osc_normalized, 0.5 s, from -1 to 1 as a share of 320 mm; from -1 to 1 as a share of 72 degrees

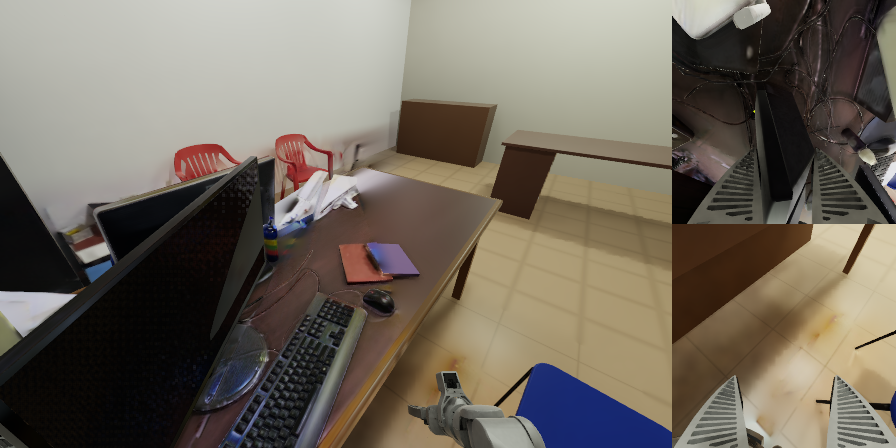R 448 -245 -173, 52 -3 -85, -1 -100 3, 119. L 262 555 161, 46 -15 -88, 63 76 19, 69. Base. Camera 46 27 670, 86 0 -50, 0 -100 0

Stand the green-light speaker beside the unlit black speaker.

[0.000, 0.000, 0.000, 0.000, 0.000, 0.000, -0.98, 0.000, 0.002, -0.017, 0.000, 0.000, 0.000, -0.05, 0.000, 0.000, 0.000]
